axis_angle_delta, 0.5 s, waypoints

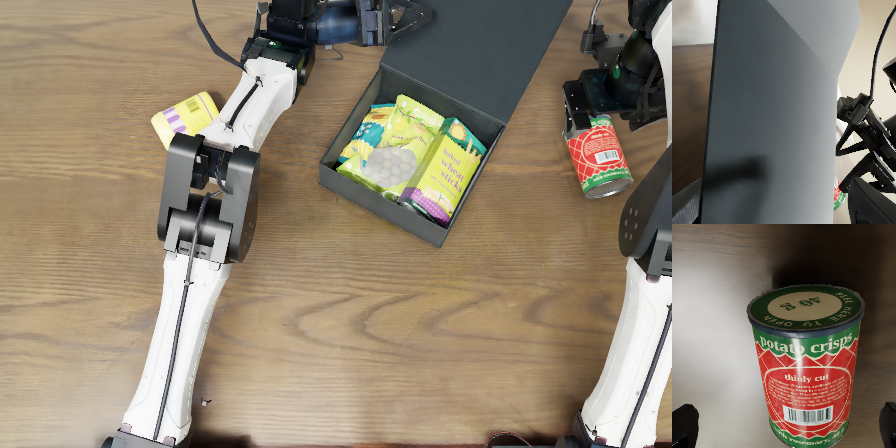R 445 -328 98, -9 0 -100, 13 -99 -1, 87. L 597 -79 141, 17 -98 -9, -59 -18 79, 62. Camera 22 39 913, 33 0 -94, -1 -100 0

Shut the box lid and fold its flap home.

right position: 0.0 -1.2 -0.3; rotation: -0.54 -0.02 0.84 2.9; gripper: 8.8
left position: -4.0 1.5 3.0; rotation: 0.09 -0.94 -0.33 28.4; gripper: 5.9
